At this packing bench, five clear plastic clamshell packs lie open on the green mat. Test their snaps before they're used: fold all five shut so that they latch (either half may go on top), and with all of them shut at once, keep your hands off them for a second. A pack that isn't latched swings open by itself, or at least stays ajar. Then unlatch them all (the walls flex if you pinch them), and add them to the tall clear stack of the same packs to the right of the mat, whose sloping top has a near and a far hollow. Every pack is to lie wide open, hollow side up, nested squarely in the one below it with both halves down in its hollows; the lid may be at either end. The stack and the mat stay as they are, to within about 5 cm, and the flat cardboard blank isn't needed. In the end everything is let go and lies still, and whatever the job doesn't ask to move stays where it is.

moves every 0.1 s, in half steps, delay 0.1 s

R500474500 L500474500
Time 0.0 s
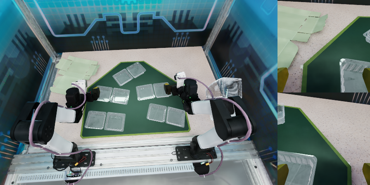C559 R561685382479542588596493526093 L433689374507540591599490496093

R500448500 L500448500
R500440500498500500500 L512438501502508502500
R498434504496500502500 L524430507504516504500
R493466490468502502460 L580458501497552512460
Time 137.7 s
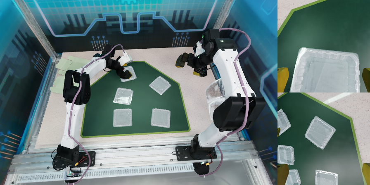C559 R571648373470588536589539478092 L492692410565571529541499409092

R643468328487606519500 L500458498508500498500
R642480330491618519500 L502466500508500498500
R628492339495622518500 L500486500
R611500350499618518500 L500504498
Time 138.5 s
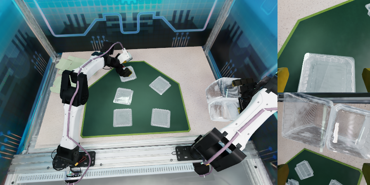C559 R617645329511586549512548413092 L492686410565568532541504409092

R510494469504530500500 L500508500
R503490480502520498500 L500506500
R499490484502514496500 L500506500
R497490484502512496500 L500506500
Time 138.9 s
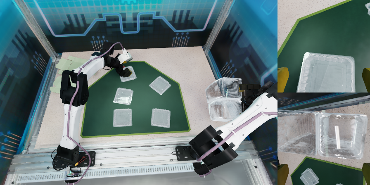C559 R620646326515586548499549413092 L492686410565568532541504409092

R495490484500510496500 L500506500
R495490484500510496500 L500506500
R497492486500510496500 L500506500
R499498488498508500500 L500506500
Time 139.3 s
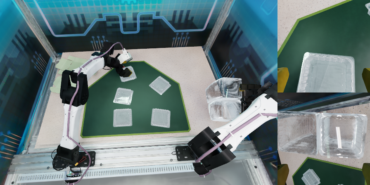C559 R619645325517585549497550414092 L492686410565569532541504409092

R500502492 L500506500
R500506494 L500506500
R498504496 L500506500
R498504498 L500504500
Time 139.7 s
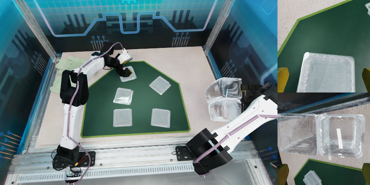C559 R619644324519585549495551414092 L492686410565568532541504409092

R496504498 L500504500
R496504498 L500504500
R496504500 L500504500
L500504500
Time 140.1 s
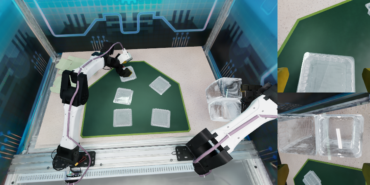C559 R619645324519586548495550413092 L492686410565569532541504409092

L500504500
L500504500
L500504500
L500504500
L496508498498506502500
L492512498498512502500
L488516495496516502500
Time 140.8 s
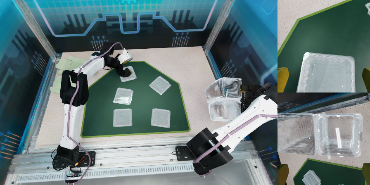C559 R619645324518586548494549413092 L492686410565569532541504409092

L489512491496520502500
L491502489496516500500
L489494491496512498500
L490490493496508498500
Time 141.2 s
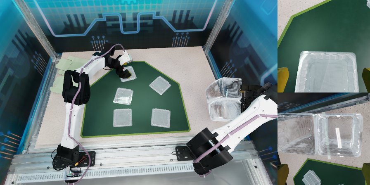C559 R619645324518586548494549413092 L492690410565570528535504406092

L492490496496506496500
L492492496496506496500
L492494494494504496500
L492494496
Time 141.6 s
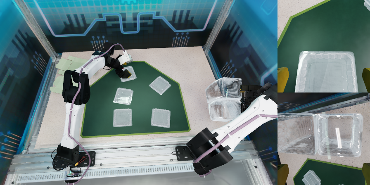C559 R619645324518586548494549413092 L491689410566570526533504406092

L494496496
hold
hold
hold
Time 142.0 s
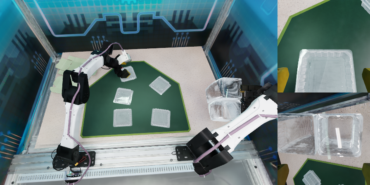C559 R619645324518586548494549413092 L490688409567570524532502405092

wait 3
L500504504
L498512504500500502500
L498516504
L496518504498500502500
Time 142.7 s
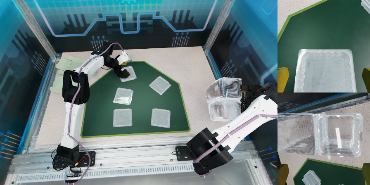C559 R619645324518586548494549413092 L490689409568570523532501405092

L496510504
L496504502
L496504500
L496506500
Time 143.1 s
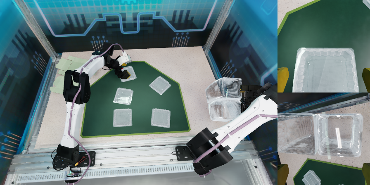C559 R619645324518586548494549413092 L490691409567570523531501405092

L496514500498498502500
L496520500
L496528500496498502500
L496532500494498502500
L496530502
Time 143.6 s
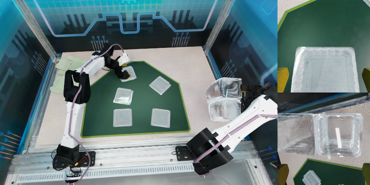C559 R619645324518586548494549413092 L490693409567571522531500405092

L496522502
L496508504
L496500504
L498500504
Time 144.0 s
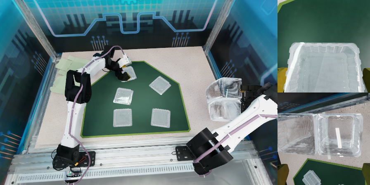C559 R619645324518586548494549413092 L490696409567572520532497405092

L498500504
L498500504
L498500504
L498500504
L498500504
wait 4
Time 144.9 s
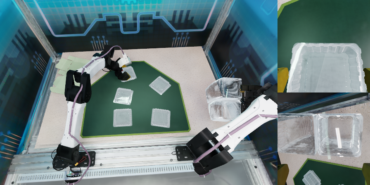C559 R619645324518586548494549413092 L490696410567571521532498405092

hold
hold
hold
hold
